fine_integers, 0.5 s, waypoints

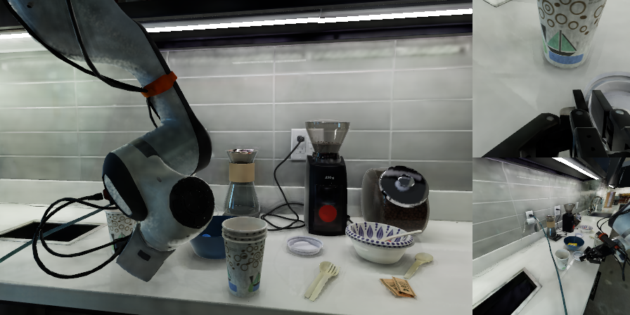R 412 254 56, -3 88 -48, 100 4 2, 9. Camera 271 -414 319, 51 86 -10, 86 -51 -1
41172,25354,5595,-15214,-16100,-9241,883

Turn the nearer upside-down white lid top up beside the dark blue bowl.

38974,23116,7629,-16616,-20673,-6725,0
